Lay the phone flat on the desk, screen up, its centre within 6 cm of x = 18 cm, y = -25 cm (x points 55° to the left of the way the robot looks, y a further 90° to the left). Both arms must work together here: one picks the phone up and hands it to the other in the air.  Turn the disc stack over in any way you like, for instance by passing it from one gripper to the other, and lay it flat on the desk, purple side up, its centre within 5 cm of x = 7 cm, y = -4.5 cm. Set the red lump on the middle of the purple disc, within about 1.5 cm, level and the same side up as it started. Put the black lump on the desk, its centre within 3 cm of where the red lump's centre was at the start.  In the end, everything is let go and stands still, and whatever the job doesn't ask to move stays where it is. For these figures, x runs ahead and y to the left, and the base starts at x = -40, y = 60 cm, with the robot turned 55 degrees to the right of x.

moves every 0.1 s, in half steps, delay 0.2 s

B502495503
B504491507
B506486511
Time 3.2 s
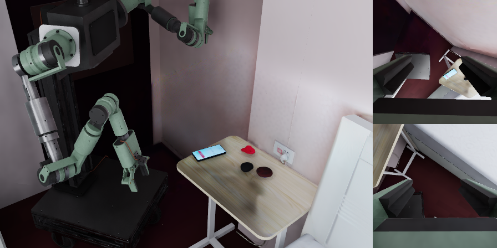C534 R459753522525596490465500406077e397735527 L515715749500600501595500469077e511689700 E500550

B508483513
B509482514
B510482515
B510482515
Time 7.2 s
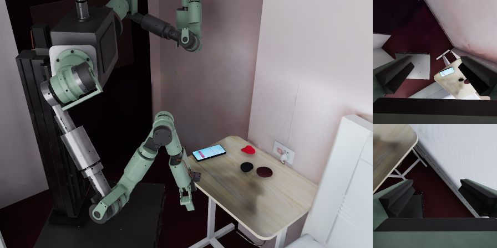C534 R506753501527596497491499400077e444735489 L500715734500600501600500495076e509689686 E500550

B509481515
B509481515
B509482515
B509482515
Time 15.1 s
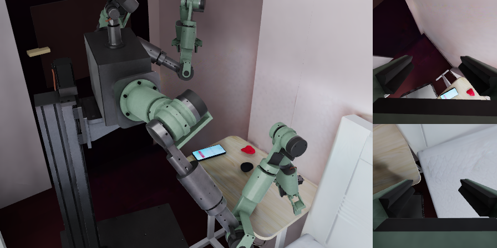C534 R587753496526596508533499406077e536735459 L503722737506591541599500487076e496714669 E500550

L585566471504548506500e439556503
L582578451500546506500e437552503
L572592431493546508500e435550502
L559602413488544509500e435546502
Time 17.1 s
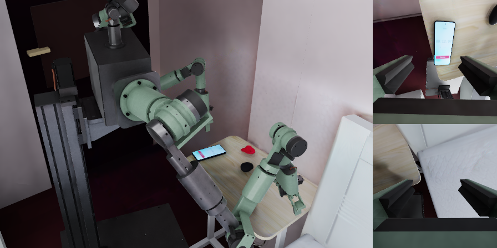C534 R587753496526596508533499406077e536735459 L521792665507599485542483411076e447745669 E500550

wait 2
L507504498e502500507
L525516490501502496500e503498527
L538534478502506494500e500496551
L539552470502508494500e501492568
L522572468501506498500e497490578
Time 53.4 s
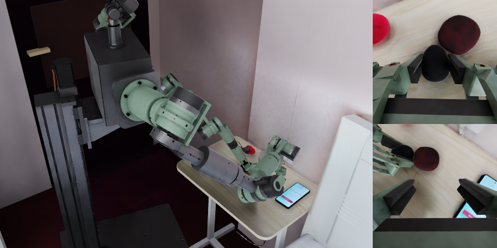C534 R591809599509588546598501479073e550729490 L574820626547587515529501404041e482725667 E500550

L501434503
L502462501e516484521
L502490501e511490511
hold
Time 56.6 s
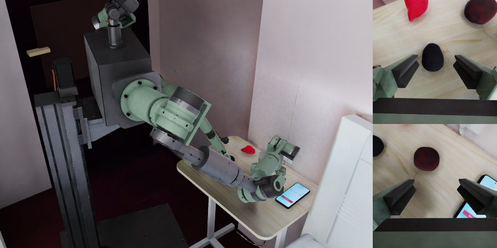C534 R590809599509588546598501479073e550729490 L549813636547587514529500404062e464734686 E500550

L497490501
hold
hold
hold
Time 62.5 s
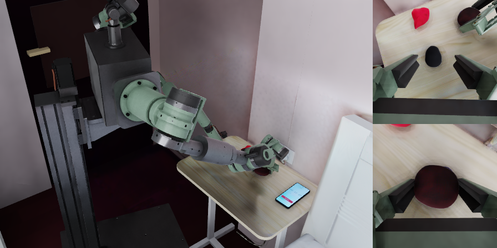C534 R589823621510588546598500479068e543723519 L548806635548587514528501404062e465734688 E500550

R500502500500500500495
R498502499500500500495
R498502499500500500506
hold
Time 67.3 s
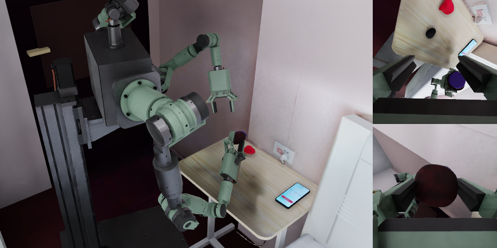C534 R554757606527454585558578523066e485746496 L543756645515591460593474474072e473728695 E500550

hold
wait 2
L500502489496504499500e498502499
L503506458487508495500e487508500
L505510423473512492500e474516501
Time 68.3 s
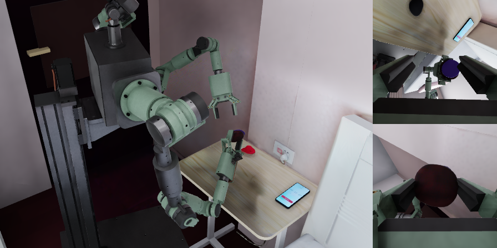C534 R553755605529451582556578527066e485745498 L545754628517576437588460476073e467732695 E500550

L510480427459496489500e453522500
L510482450469496491500e464516499
L508488473481496495500e477510500
L503496491492498499500e489504500
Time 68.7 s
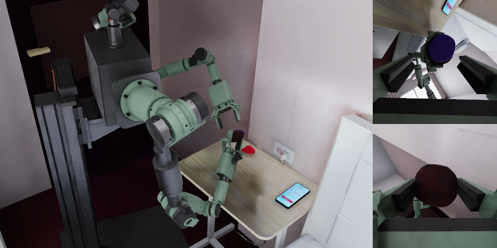C534 R553755605529451582556578527066e485745498 L547750610523551417583445490073e458736695 E500550

hold
hold
hold
hold
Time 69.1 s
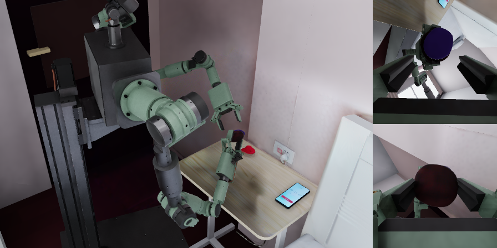C534 R553755605529451582556578527066e485745498 L548749607525546415582444494073e455738695 E500550

L499504491498502493500
L497508484499506487500
L498512478497508486500
L499510474497508486500
L499512474497508486500
L498508482498506489500
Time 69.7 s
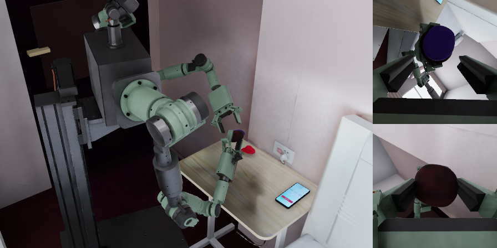C534 R553755605529451582556578527066e485745498 L548751604525542413576436491073e454739693 E500550

L500506483
L503506480
L504506478
L502504484
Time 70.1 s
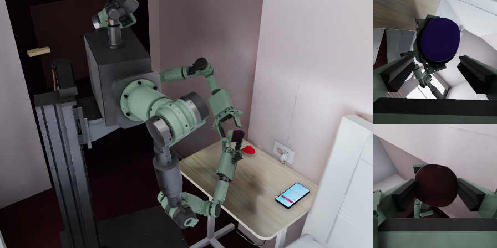C534 R553755605529451582556578527066e485745498 L547753600525539412572431490073e453739691 E500550

L505506491
L510510495e508494507
L511510493e509494510
L508508496
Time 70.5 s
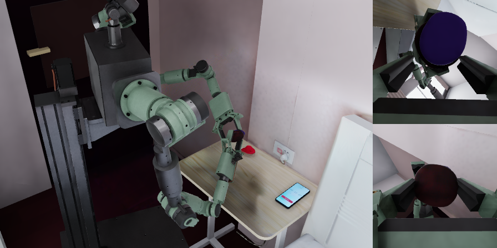C534 R553755605529451582556578527066e485745498 L548754597525539412572431490073e454740689 E500550

L507508498
L508508501
L507506503
L507506503
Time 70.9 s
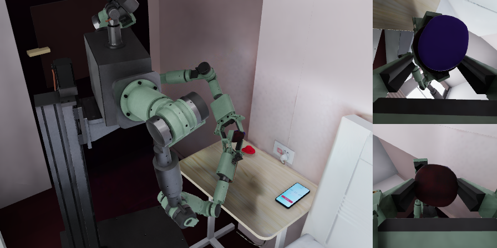C534 R553755605529451582556578527066e485745498 L550756596525539411572431490073e455739690 E500550

L506506502
L506506502
L504504501e504494512
L504504501e504494512
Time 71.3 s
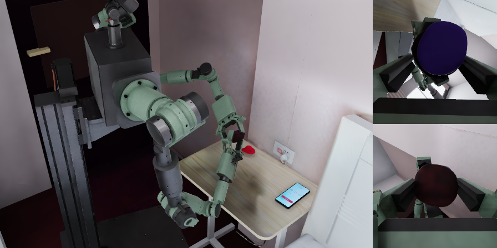C534 R553756605529451582556579527066e485745498 L551757596525539411571431489074e456738690 E500550

L504504501
L504504501
L504502501
L504502501
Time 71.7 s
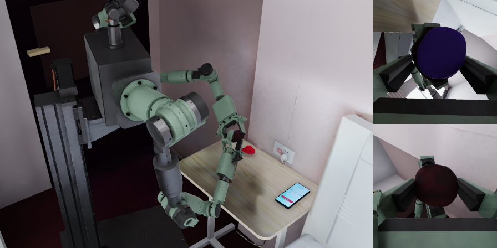C534 R553755605529451582556579527066e485745498 L552758597525539411572431490074e457738691 E500550

L504504501
L504504501
L502504501
L504504501
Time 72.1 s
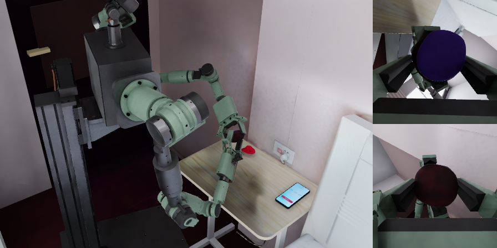C534 R553756605529451582556579527066e485745498 L553758597525539411571431490074e458738691 E500550

L504504501
L504504501
L504504501
hold
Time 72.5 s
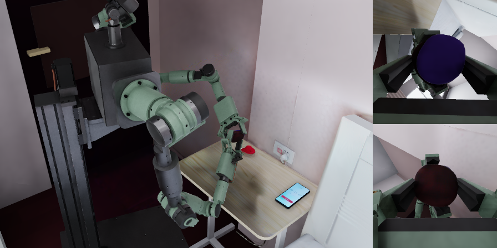C534 R553756605529451582556578527066e485745498 L553759597525539411571431489074e458737691 E500550

L500500500500500500495e503496510
L500500500500500500495e502496511
L499500502500500500495
L500500500500500500492
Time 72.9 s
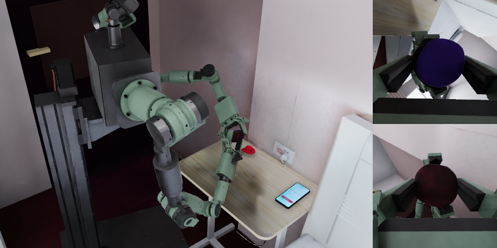C534 R553755605529451582556578527066e485745498 L554760597525539411571431490072e458737691 E500550

L498500499500500500492
L500500500500500500492
L500500500500500500492
L500500500500500500495
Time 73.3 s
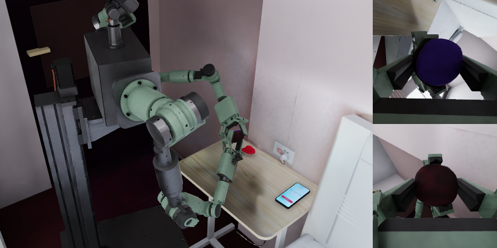C534 R553756605529451582556578527066e485745498 L554759598525539411571431490068e459737692 E500550

L500500500500500500495
L500500500500500500506
hold
hold
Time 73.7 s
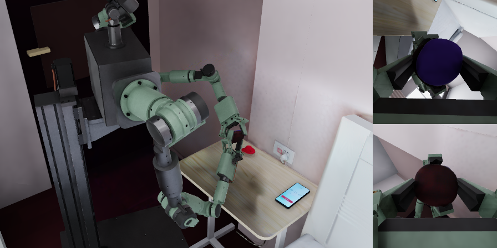C534 R553756605529451582556578527066e485745498 L554759598525539412571431490067e459737692 E500550

hold
R500498500500500500514
R500500500500500500510
R500500500500500500508
hold
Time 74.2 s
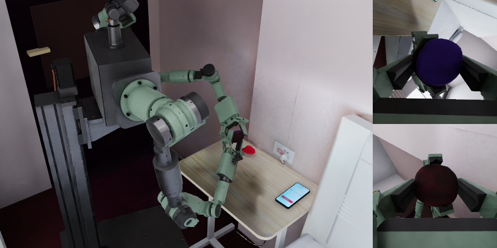C534 R553755605529451582556578527069e485745498 L554760598525539412571431490067e459737692 E500550

hold
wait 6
R484516486e494500493
R444552449e482502480
R400586407499502502500e468504465
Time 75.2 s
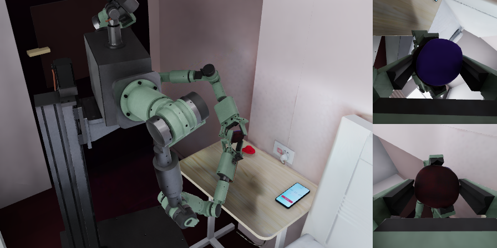C534 R553755605529450582556578527073e485745497 L554759597525539411571431490067e459737692 E500550

R379594378501506503500e461504456
R387576379501508503500e466502460
R427546415499506502500e476500474
R471518464e487500489
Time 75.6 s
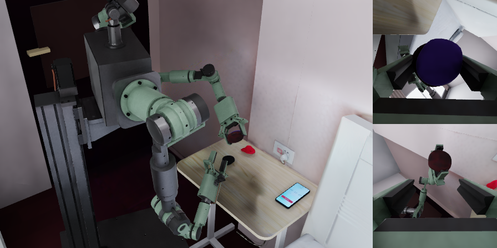C534 R532771585531450581557578526073e479746492 L554759597525539411572431490067e459737692 E500550

R495502492
hold
hold
hold
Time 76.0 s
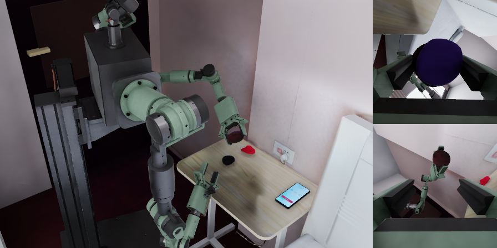C534 R526775577533451580557578525073e477746489 L554759597524539411572431489067e459737692 E500550

hold
L497510490506506496500e510496497
L490540471522520487500e537484492
L484576456543538475500e568468483
L489604462560554465500e593450473
L502616490574564457500e606436467
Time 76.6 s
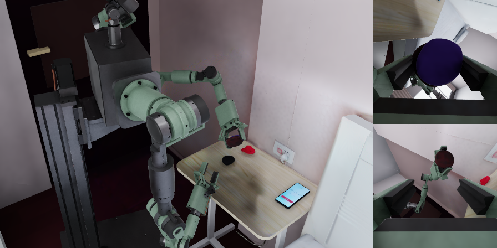C534 R526775577533450580557578525073e477746489 L552767594519548414565428474067e464734691 E500550

L524610533581566454500e606426463
L549588569581566455500e596422461
L567558589574558462500e580426462
L568528585559544469500e559440469
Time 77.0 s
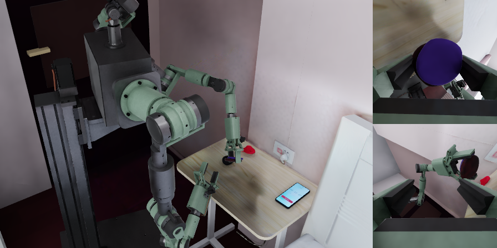C534 R526775577533450580557578525073e477746489 L554791596506584446517446418067e483722685 E500550

L549506557537526480500e535462481
L521500523515510493500e514484490
L506498502
hold
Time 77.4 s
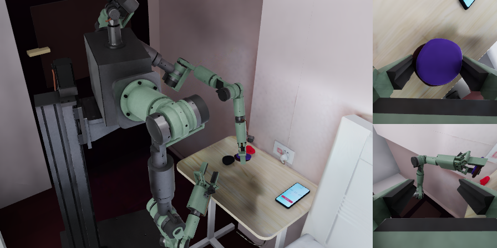C534 R526775577533450580557578525073e476746489 L565797610513597477484479403067e495711679 E500550

hold
hold
L498536499505504498500e499504485
L503606503521516491500e496508447
L510644512532526484500e494510419
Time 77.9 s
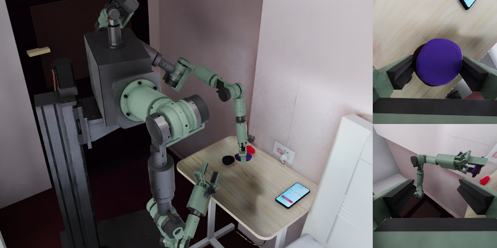C534 R526775577533450580557578525073e476746489 L565798610513597478483481403067e495711677 E500550

L513608511525522484500e492510431
L507542505511510493500e495504468
L499508497
hold
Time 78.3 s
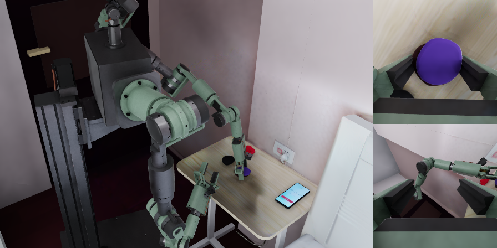C534 R526775577533450580557578525073e476746489 L567821612520598493469499405067e494713666 E500550

hold
hold
L501502498
hold
L501504498
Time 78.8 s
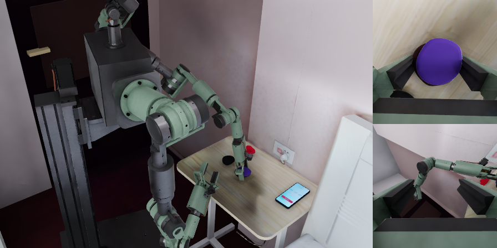C534 R526775577533450580557578525073e476746489 L567821613520598494468500405067e494713665 E500550

L501506498
L499506497
L501504498501500498500e507492505
Le508490507
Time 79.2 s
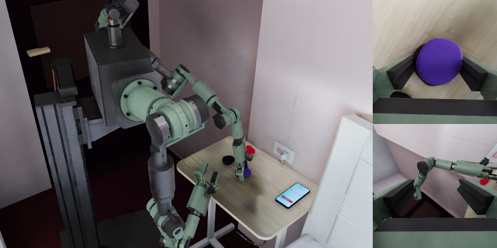C534 R526775577533450580557578525073e476746489 L567822612520598493468500405067e494713664 E500550

L501502503
L500504500
L502506501
L501506498
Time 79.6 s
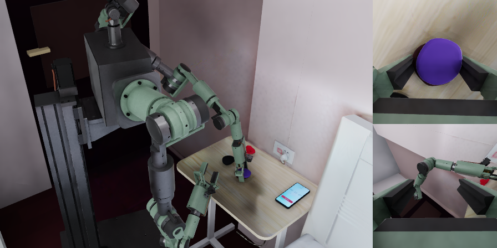C534 R526775577533450580557578525073e476746489 L567823612520598493468500405067e495712664 E500550

L500504500
L500504500e506492502
Le507490503
L500504500
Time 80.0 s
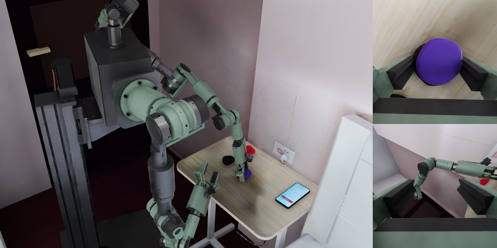C534 R526775577533450580557578525073e477746489 L567823612521598494468500405068e495712664 E500550

L502504501
L500506500
L500500500
L500500500
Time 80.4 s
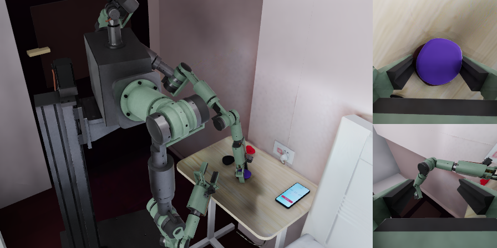C534 R526775577533450580557578525073e477746489 L567824611521598493469500405068e496711663 E500550

hold
L499500502
L500498500
hold
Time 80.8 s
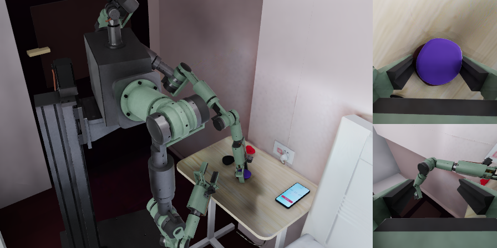C534 R526775578533450580557578525073e477746489 L567824611521598493468500405068e495711663 E500550

L499500502500500500514
L500498500500500500508
L500498500500500500506
hold
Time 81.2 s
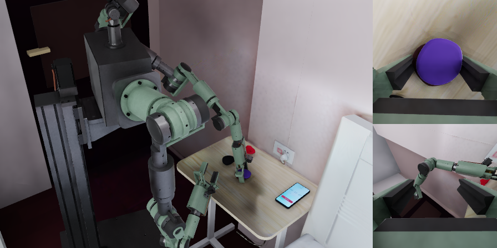C534 R526775578533450580557578525073e477746489 L567824612521598493468500405070e495711664 E500550

hold
hold
hold
L500504500
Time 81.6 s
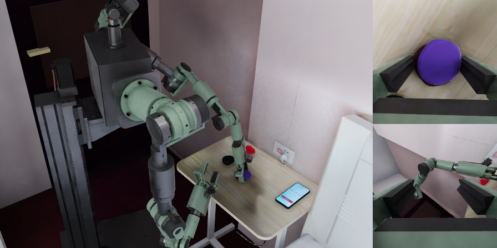C534 R526775578533450580557578525073e477746489 L567824612521598493468500405073e495711664 E500550

L500508500
L500506500
hold
L498492499
L498484499
L496476500
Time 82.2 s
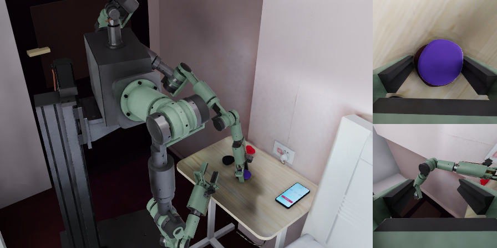C534 R526775578533450580557578525073e477746489 L568824612521598494468501405075e495711664 E500550

L492470504e518478532
L492458505e521472540
L493448508
L489440507
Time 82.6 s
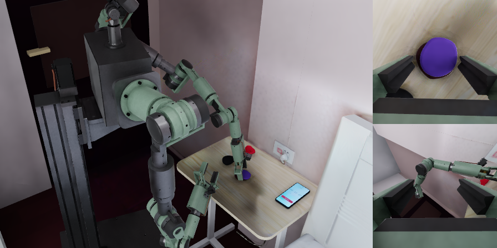C534 R526775577533450580557578525073e477746489 L565819612520598493468500405075e497709669 E500550

L484436509
L491462507
L499490504
hold
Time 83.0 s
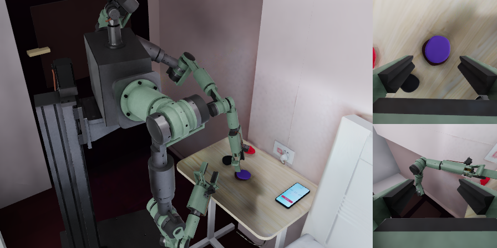C534 R526775577533450580557578525073e477746489 L562808613520598493468500405075e500704678 E500550

hold
L504502512501496498500e497504507
L513510545501486492500e484514530
L522518583499474485500e469528559
L526522614499468480500e453538581
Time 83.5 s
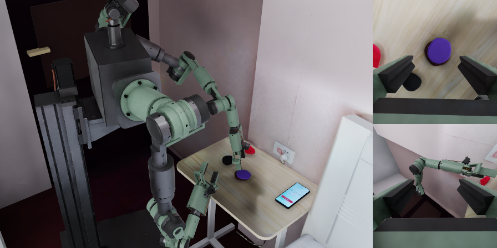C534 R526775577533450580557578525073e477746489 L564807615522597494471501404075e499705681 E500550

L524518632498464476500e441540589
L519510635497464473500e434536593
L511502621498470476500e435528583
L503498597499476480500e446520565
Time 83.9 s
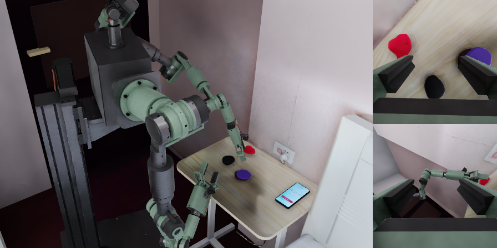C534 R526775577533450580557578525073e476746488 L569811639538592501496502400075e490711696 E500550

L498498557499486487500e464510540
L498500523500496496500e485504518
L500500504
hold
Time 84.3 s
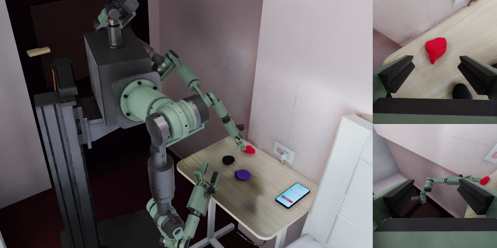C534 R526775577533450580557578525073e476746489 L570810656549587506511501401075e481715708 E500550

hold
hold
L508506501500506500500
L516512502498512499500
L518516503498514499500
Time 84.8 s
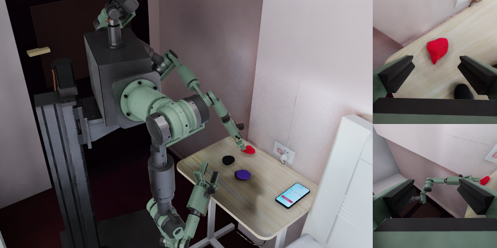C534 R526775577533450580557578525073e477746489 L570810656549587506510501401075e480715708 E500550

L523516502500516500500
L523516500500516500500
L521512501500512500500
L516516502500506500500
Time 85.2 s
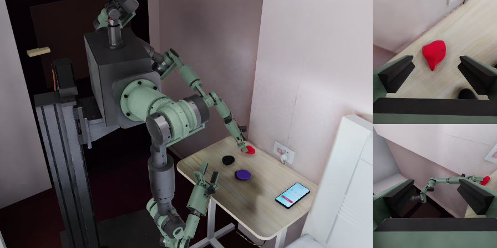C534 R526775577533450580557578525073e477746489 L575814656550587499499500400075e481714709 E500550

L517520500500504500500
L511518498
L512518496
L513522499
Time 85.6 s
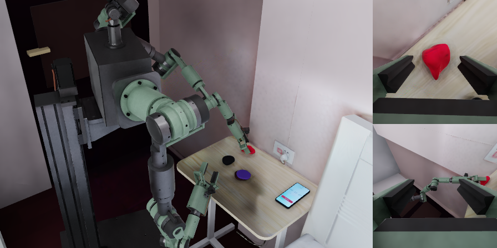C534 R526775577533450580557578525073e477746489 L578817657550587497494500400075e483713707 E500550

L510518497
L505510498498500499495
L503502499498500499495
L500500500500500500495
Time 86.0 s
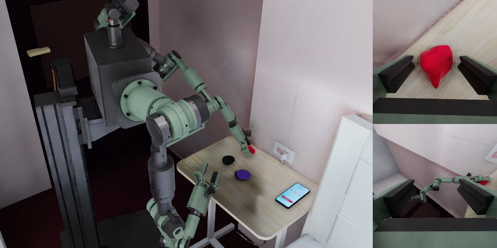C534 R526775577533450580557578525073e477746489 L581821657550587497494500400074e484714704 E500550

L500500500500500500492
L500500500500500500492
L500500500500500500492
L500500500500500500492
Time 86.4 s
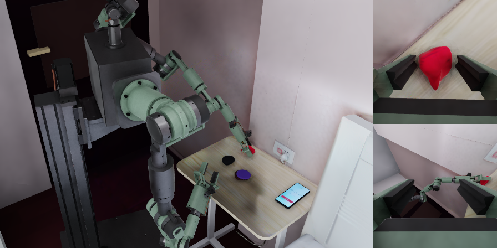C534 R526775577533450580557578525073e477746489 L581821656550587496494499400065e484714704 E500550

L500500500500500500492
L501498498500500500492
L501500498500500500492
L500500500500500500492
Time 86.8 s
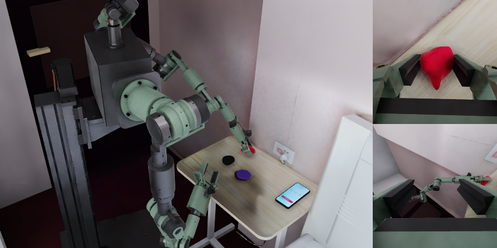C534 R526775577533450580557578525073e477746489 L581821657550587497494500400053e484714704 E500550

L499500497500500500492
L499500497500500500492
L500500500500500500495
L500500500500500500495
